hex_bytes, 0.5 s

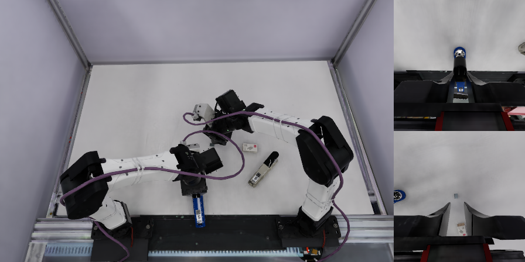R 39 891 483, -57 80 19, 28 -3 96, 39. L -31 892 274, 6 98 19, 99 -8 10, 28. Camera 963, -3 87 50, 100 3 0

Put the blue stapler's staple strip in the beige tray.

7F47FC8028007FE80A94C7C97FF8BC7F87F5800FFF
